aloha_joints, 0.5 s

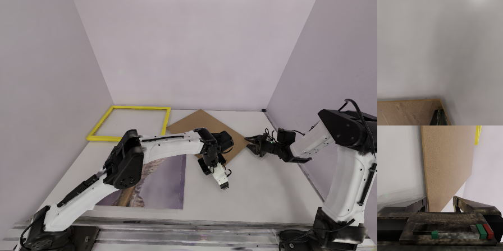R joints -4 119 42 44 -42 67, 433 -317 26, 66 62 -43, 32 28 90, 39. L joints -63 152 136 -57 0 95, 265 -113 17, 14 -26 -96, -35 89 -29, 0. Camera -89 6 590, 76 0 -66, 2 -100 1
[-1.099, 2.657, 2.380, -0.990, -0.005, 1.665, 0.00, -0.067, 2.079, 0.728, 0.761, -0.725, 1.164, 0.42]

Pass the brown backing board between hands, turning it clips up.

[-1.096, 2.616, 2.340, -1.028, -0.004, 1.667, 0.00, -0.046, 2.101, 0.736, 0.804, -0.711, 1.200, 0.00]
